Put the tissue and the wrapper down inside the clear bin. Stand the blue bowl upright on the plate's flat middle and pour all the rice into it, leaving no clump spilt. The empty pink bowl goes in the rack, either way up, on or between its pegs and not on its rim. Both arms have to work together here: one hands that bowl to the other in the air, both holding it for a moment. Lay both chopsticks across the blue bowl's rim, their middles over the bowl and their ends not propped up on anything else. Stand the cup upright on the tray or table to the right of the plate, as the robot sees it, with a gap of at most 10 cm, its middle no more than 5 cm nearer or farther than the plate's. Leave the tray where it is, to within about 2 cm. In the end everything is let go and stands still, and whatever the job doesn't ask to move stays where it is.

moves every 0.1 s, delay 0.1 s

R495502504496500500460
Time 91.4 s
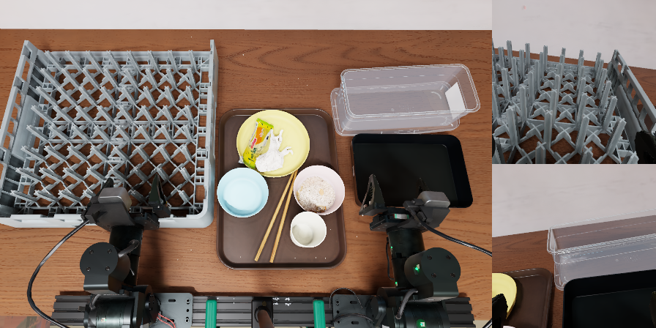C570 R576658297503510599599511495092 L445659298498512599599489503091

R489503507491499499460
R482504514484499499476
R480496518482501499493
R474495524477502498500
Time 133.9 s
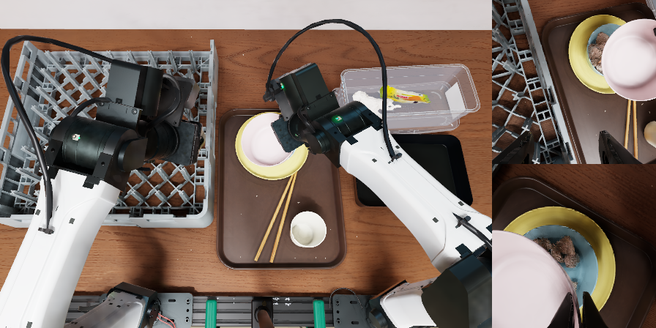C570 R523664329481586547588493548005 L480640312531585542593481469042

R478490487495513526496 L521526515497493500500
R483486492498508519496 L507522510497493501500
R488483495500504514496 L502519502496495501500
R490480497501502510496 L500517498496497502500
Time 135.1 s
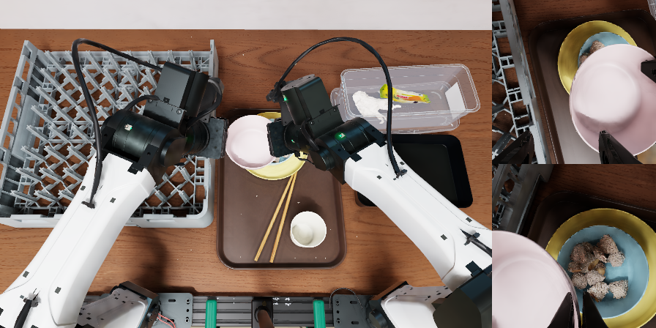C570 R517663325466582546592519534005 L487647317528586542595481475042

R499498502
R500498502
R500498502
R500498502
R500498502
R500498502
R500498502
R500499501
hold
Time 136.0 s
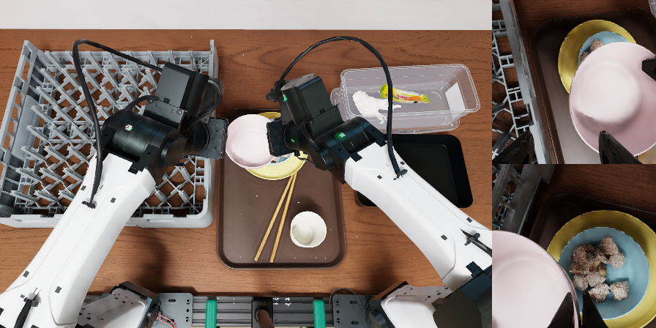C570 R517662325465582546592520534005 L487647317528586542595481475042

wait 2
L504510505
L508520509
L510530511
L510536511497499502500
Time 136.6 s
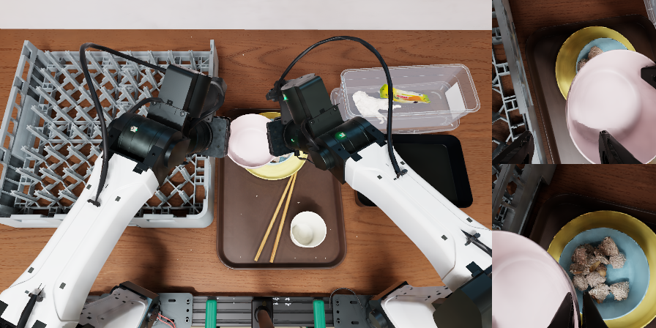C570 R517662325465582546592520534005 L489650319530585544594480474042

L508535511497498502500
L507531511497498501500
L504520507
L501511503
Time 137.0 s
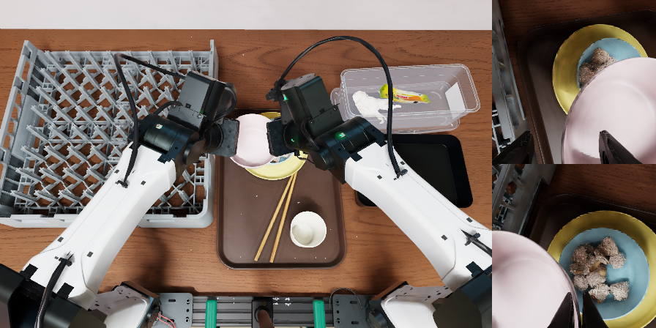C570 R517662325465582546592520534005 L492660323529586543595481474042

L500505500
L500503501
L500503501
L500503501
L500503501
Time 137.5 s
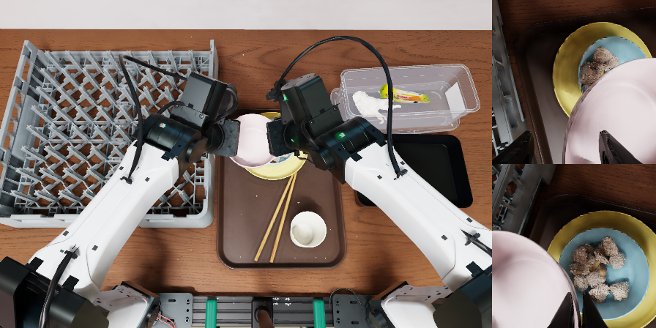C570 R517662325465582546592520534005 L492661323529586542595481475042

L500502500
hold
hold
L500500500500500500460
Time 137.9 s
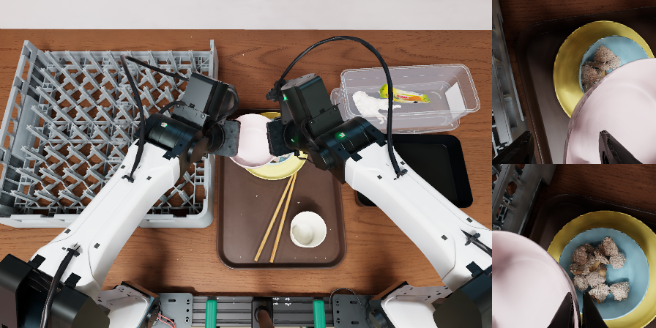C570 R517662325465582546592520534005 L492662323528586542595481476042

L500500500500500500460
L500500500500500500483
L501500499501503501500
L501500499501503501500
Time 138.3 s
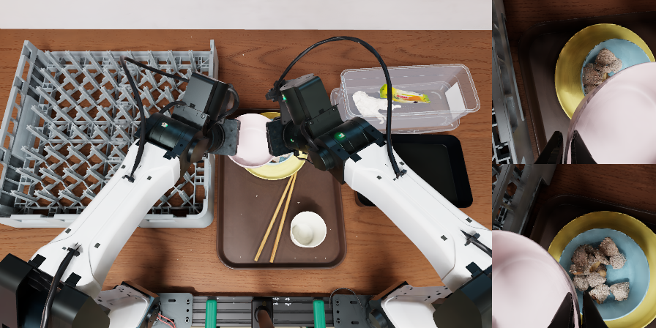C570 R517662325466582547592519534005 L492662324527586542596480479005

L501500499501503501500
L501500499501503501496
L501500499501503501496
L501500499501503501496
L500500499501503501496
L500500499501503501496
L500500499500503501496
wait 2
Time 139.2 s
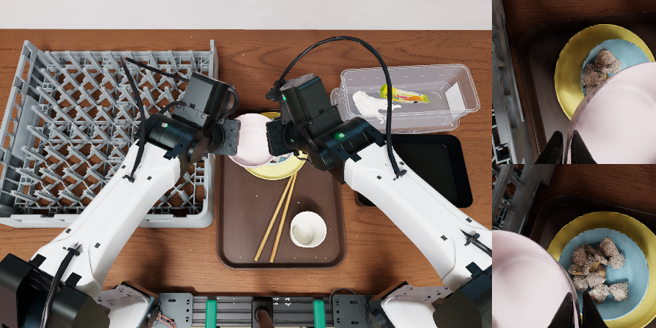C570 R517662325466582547592519534005 L492662324528586543596480478005

hold
hold
hold
R499500499500499500540
R499500500500499500540
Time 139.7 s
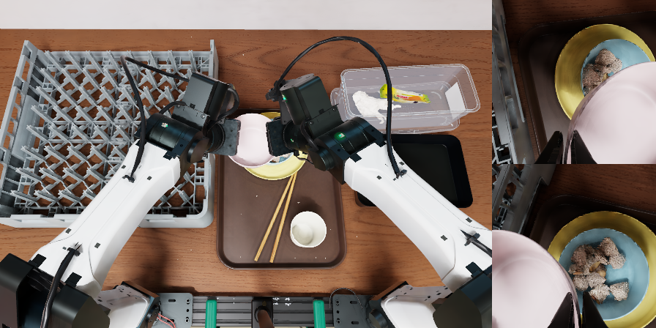C570 R516662325465582546592519535020 L492662323527587542595483474005

R501500501500501500531 L501499501500497498496
R502500502500503500509 L500498503499492496496
R502500502500503500500 L500498503499491496496
R503500502500503500500 L500498503499491496496
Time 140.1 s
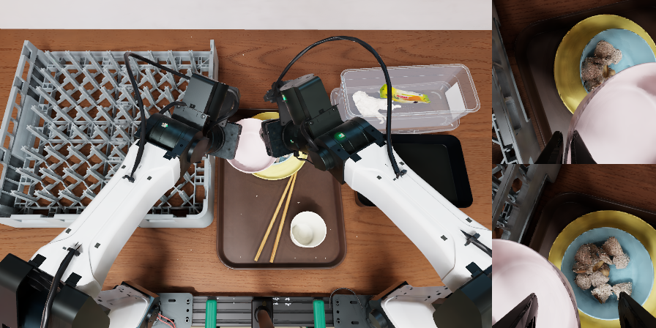C570 R516662325464582545591520537052 L492662323528587541594485468005

R502500502 L500498502499491496496
R502500502 L500499502499492497496
R509484501501504500500 L499499501499494497496
R517467500503505501500 L500499501499496498496
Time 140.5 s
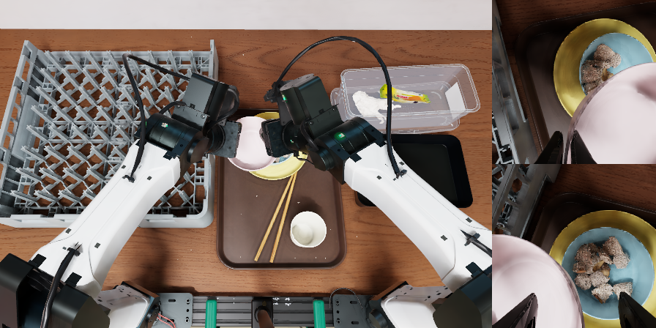C570 R516662325464582545591520536052 L492662323528586542595482473005

R523453489503504501500
R524443479504502501500
R522468455500493496540
R520496438496486490540
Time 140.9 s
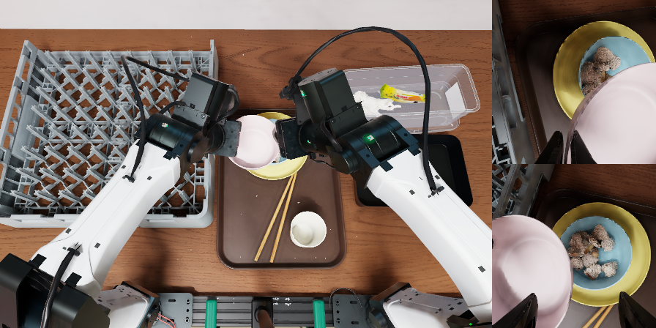C570 R524648316466583545592519533073 L492662323528586542595480476005

R522517428493480485518
R523528424491477483500
R526526427492477482500 L492479503502500498496
R527524428492476482500 L483458507505500495496
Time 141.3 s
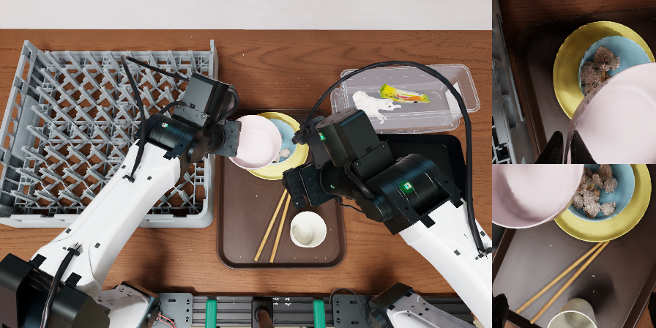C570 R531652295471590532588512547091 L492662323528587541595481476005

R522530438494478484500 L468451512507500495496
R518538449494480485500 L456449516509501495496
R509541472495487488500 L447473514505504498496
R501540492497492492500 L443497514502506501496
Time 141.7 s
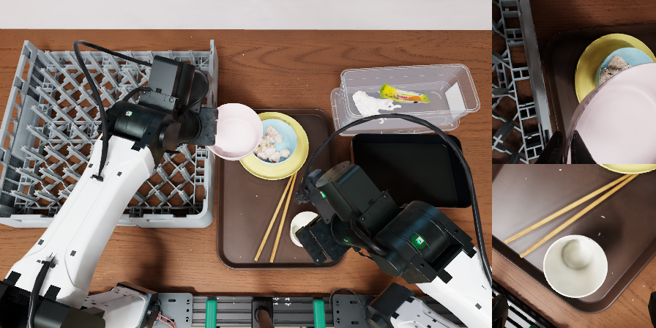C570 R536661275478596520577504564091 L480654326528586543596479481005

R499527501499496495500 L442505512501507502496
R502519498498497495500 L442507511500508502496
R503511496498497495500 L441505512500509501496
R503509497498497496500 L440498516503509500496
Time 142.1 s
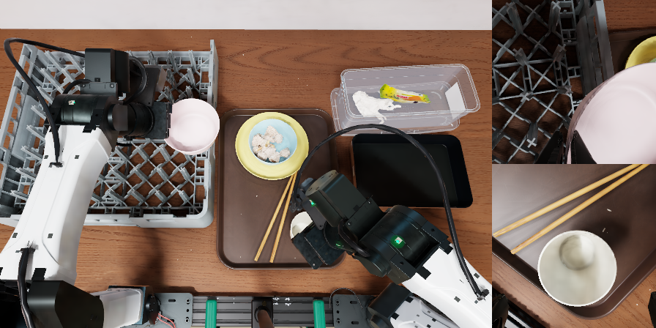C570 R536667275480596519575502566091 L455657329525588540597480484005

R503509497498497496500 L444495517505509499496
R503509497498497496500 L449496516505509499496
R503508497499498497500 L467507512505509499496
R502505498 L482518509505508499496
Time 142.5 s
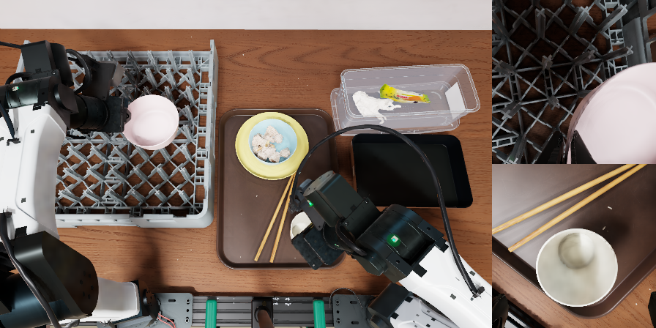C570 R536668274482597518574501567091 L438658333525588540596480482005

L495522506504507498496
L501530499500505497496
L501528497498503497496
L501523496499502497496
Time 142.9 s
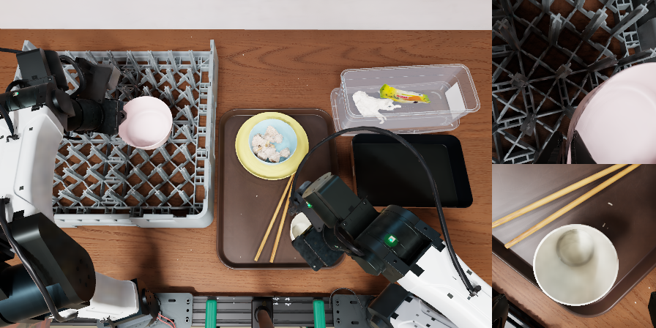C570 R536669274483597517574501568091 L435664336526586543596482477005

L501514497500502497496
L501508497499502497496
L501504498500502497496
L500504499500502497496
